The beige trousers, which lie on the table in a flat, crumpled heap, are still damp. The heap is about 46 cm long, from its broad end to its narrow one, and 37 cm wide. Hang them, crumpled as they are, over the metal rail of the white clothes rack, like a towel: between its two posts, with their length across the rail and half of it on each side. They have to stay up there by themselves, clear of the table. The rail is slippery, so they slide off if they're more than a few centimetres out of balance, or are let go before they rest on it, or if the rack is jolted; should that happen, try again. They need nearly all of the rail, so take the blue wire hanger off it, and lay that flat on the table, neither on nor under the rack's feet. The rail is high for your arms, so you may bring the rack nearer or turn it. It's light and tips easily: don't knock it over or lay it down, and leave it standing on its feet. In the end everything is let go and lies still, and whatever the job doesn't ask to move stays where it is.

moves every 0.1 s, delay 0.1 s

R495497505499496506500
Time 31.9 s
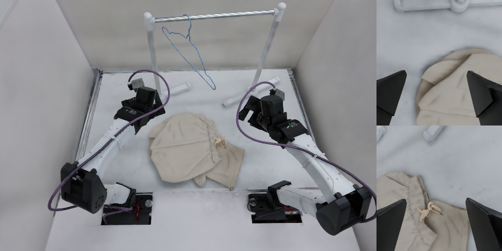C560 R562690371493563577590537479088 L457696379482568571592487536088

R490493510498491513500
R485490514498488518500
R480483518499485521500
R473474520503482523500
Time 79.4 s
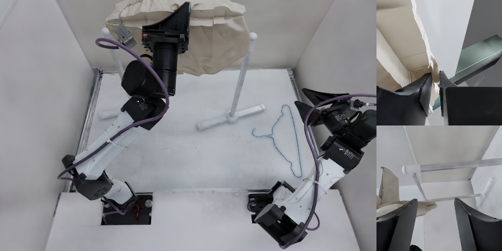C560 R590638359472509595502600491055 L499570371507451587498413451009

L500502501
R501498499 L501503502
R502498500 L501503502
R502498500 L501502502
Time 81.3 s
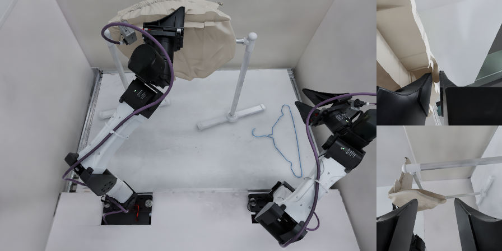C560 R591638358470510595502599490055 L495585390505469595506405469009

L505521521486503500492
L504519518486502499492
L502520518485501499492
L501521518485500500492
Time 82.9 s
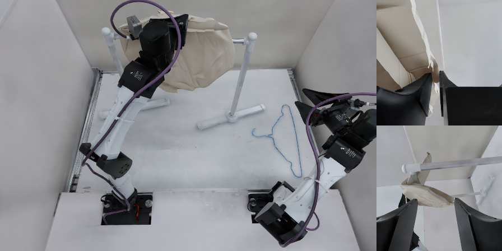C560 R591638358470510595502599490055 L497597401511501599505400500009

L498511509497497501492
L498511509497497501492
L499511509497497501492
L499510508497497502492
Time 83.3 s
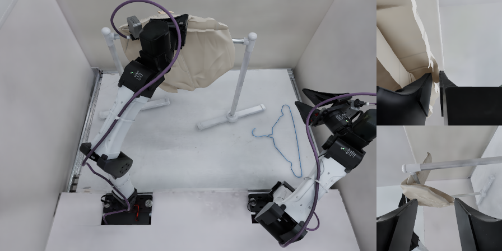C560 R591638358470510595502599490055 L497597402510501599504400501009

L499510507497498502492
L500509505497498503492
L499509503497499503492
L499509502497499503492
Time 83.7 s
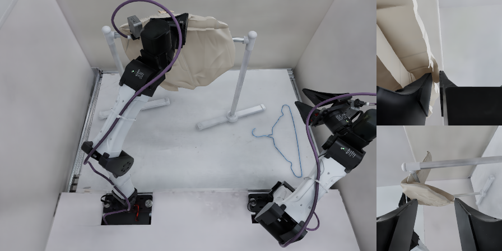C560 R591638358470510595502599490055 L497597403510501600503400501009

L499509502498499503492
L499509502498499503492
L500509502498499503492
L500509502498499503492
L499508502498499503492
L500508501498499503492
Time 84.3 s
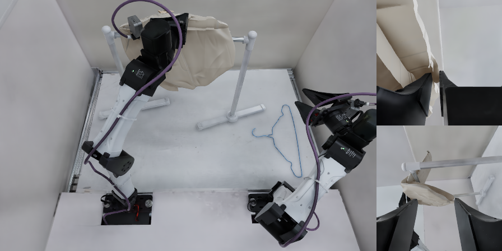C560 R591638358470510595502599490055 L497597403509501600503400501009

L500508501498500503492
L500508500498500503492
L500507500497500503492
L500507501497500503492
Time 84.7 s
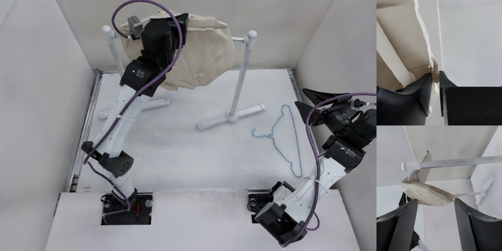C560 R591638358470510595502599490055 L497598403509501600503400501009

L500506501498500503492
L500505501
L501505502
L501504502
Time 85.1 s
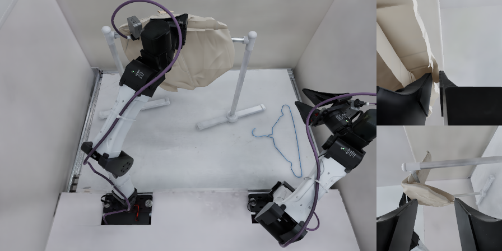C560 R591638358470510595502599490055 L497598403509502600504400501009

L501504502
L501504502
L501504502
L501504502
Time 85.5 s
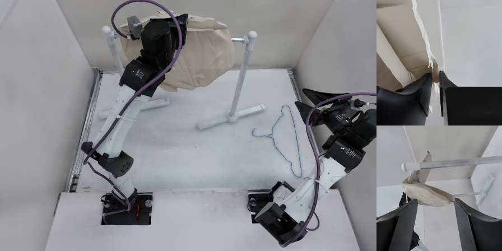C560 R591638358470510595502599490055 L497598403509502600504400501009

L501504502
L501503502
L501503502
L501503501
L501503501
L501503501
L501503501
L501503501
L501502501
L501502501
L500502501
L500502501
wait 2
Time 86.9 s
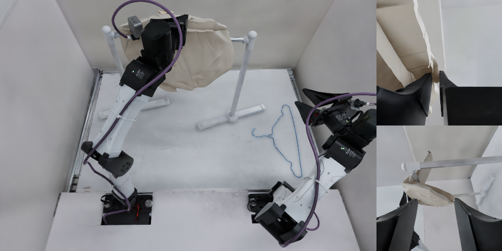C560 R591638358470510595502599490055 L497599403509502600505400502009

hold
hold
hold
hold
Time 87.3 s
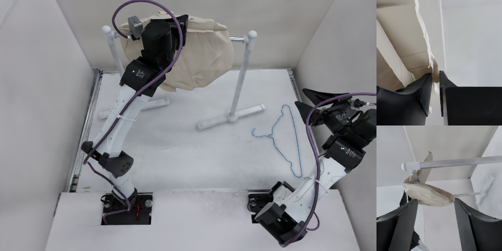C560 R591638358470510595502599490055 L497599403509502600505400502009

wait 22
L500499498
L500499496
L500499495
L500499494
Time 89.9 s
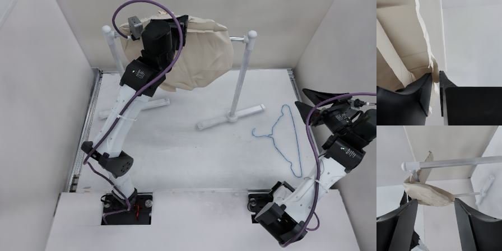C560 R591638358470510595502600490055 L497599403509503600505400502009

L500496494500499499514
L500493495500499499508
L500492496502499505512
L501492497503499510500
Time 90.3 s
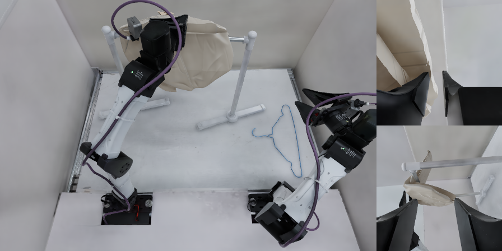C560 R591638358470510595502600490055 L497600402510504599507400504017

L502490499506498516505
L502486499508498519500
L502481497511498520500
L502476495513499520500
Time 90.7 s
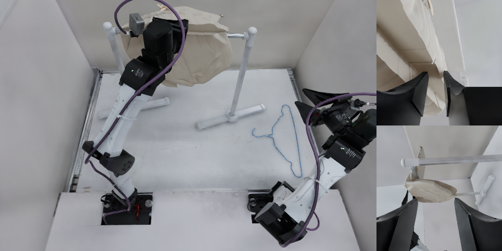C560 R591638358470510595502600490055 L497605403508509599527404507021

L501472493514500519500
L501470494515499519500
L502469494515499519505
L502467494516499518505
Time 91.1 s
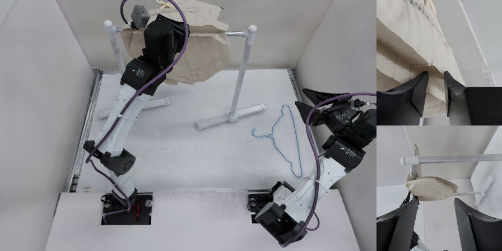C560 R591638358470510595502600490055 L496607403506509599552414504021

L502465494516500518506
L503463494517500517500
L503462494517501516500
L503461494518501515500
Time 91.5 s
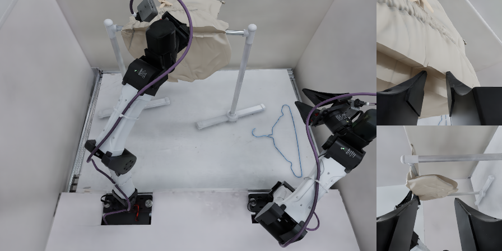C560 R591638358470510595502600490055 L496609403506507600573432501026

L502459493517500508511
L503458493516501500511
L503458493514500494508
L502458494514500490500
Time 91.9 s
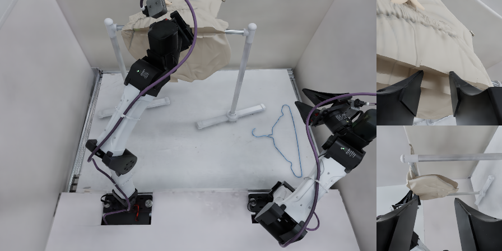C560 R591638358470510595502600490055 L497610403507506600585447498036

L502457493514500488500
L502457492513501487500
L501457492513501487500
L500458493513501487500
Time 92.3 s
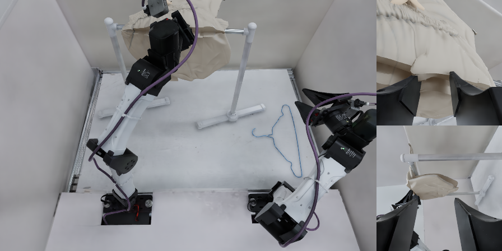C560 R591638358470510595502600490055 L497610403506505600586448498037

L501464494511501488500
L502473496509501490500
L502479496507501492500
L502486498505501495500
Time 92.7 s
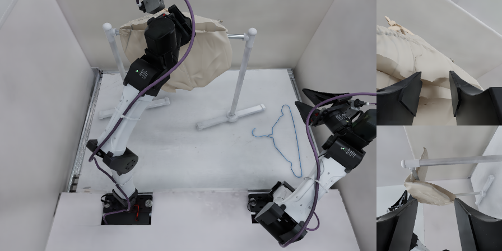C560 R591638358470510595502600490055 L497603403505498600583444495037

L501492498503501497500
L500498499
hold
hold
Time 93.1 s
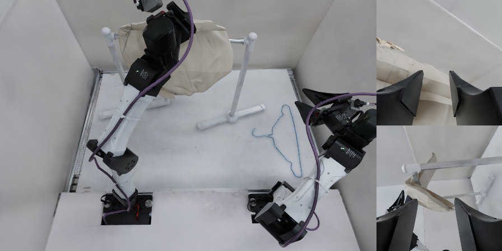C560 R591638358470510595502600490055 L497599403505493600580440492037

L499501498
L499501498
L499500498
L499500498
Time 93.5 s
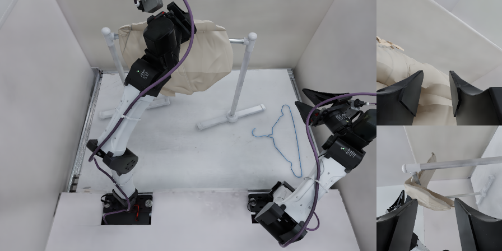C560 R591638358470510595502600490055 L497600403505493600580440492037

hold
hold
hold
hold
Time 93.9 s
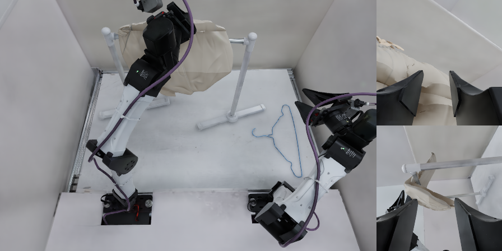C560 R591638358470510595502600490055 L497599402505493600580440492037

hold
hold
hold
hold
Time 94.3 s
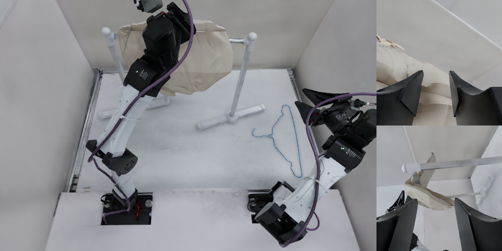C560 R591638358470510595502600490055 L497600402505493600580440492037

hold
hold
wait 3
L499494495503500500500
L499489489505500500500
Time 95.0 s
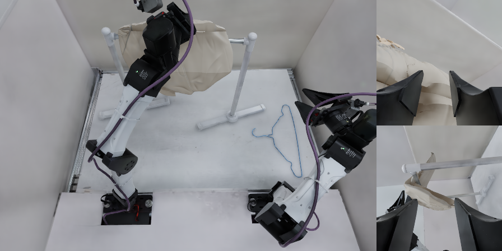C560 R591638358470510595502600490055 L497600402505494600580440492037

L497484478506500499500
L496479467508500499500
L493477459508499499500
L488477456508498499500
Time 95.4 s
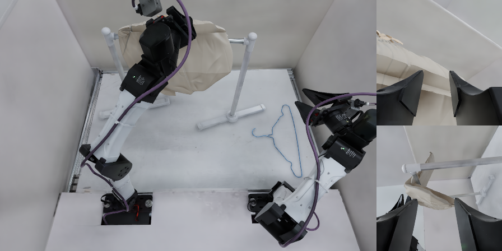C560 R591638358470510595502600490055 L498598395509491599580441488037

L488481470507497498500
L485487472505496499500
L485495475502496500500
L488501474500496502500
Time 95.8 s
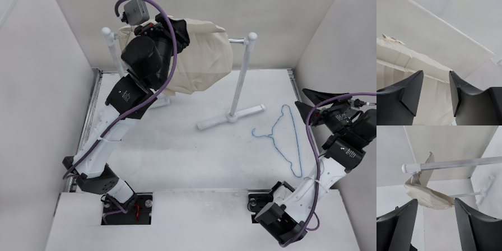C560 R591638358470510595502600490055 L494591382508485598578440484037

L491501482500497501500
L490500485500496501500
L492503489500496502500
L496506490499497503500
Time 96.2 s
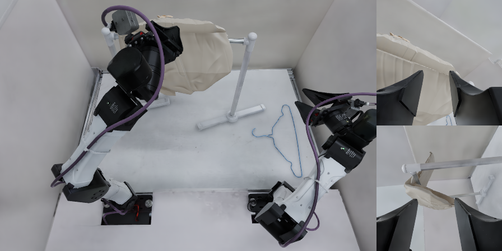C560 R591638358470510595502600490055 L490590374508484598578439484037

L497506491499497503500
L496503493500497502500
L498504494500497502500
L499504496500498502500
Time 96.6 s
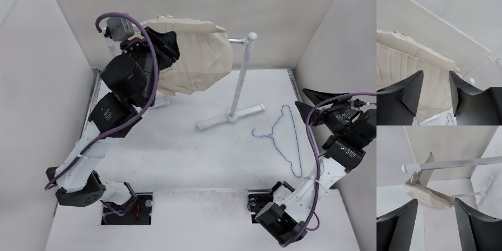C560 R591638358470510595502600490055 L488590370507484598578440484037

L500503496
L500503497
L501504498499498502500
L503504500499498502500
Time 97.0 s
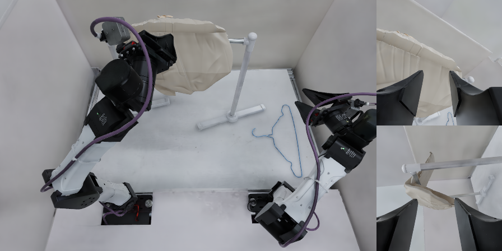C560 R591638358470510595502600490055 L486590367507484598578440484037

L504505502499498502500
L505506504499498503500
L505505504499498503500
L505505504499498503500
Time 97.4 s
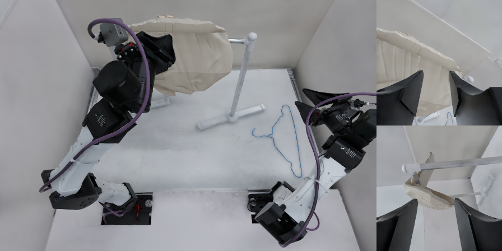C560 R591638358470510595502600490055 L486589366507483598578439484037

L505505504499498503500
L505505504
L506504505
L506504505
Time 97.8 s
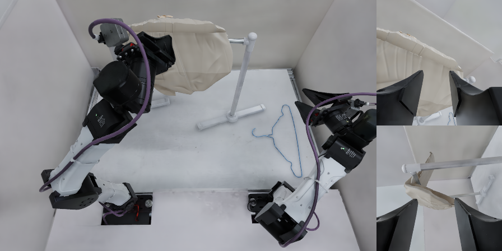C560 R591638358470510595502600490055 L486590366506484599579440486037

L506503504
L503502502
hold
L499498499
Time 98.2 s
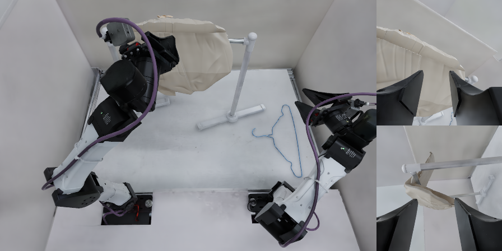C560 R591638358470510595502600490055 L487591367505485599580442487037

L499499499
L499499499
L499499499
hold
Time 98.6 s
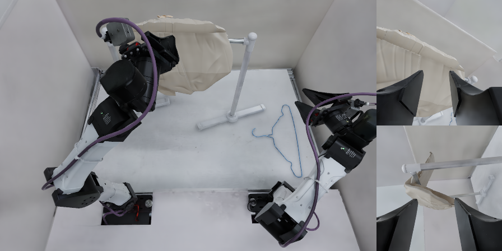C560 R591638358470510595502600490055 L487591367505485599580442487037

hold
hold
hold
hold
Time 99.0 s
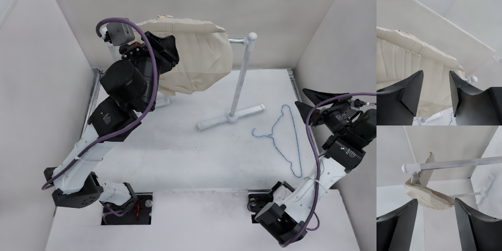C560 R591638358470510595502600490055 L487591367505485599580442487037

hold
hold
hold
hold
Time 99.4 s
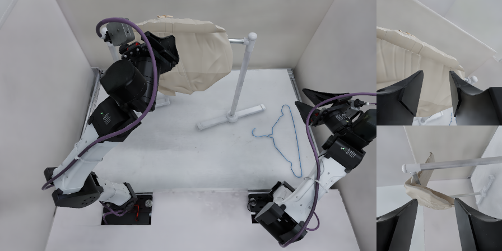C560 R591638358470510595502600490055 L487591367505485599580442487037

hold
hold
hold
hold
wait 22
done
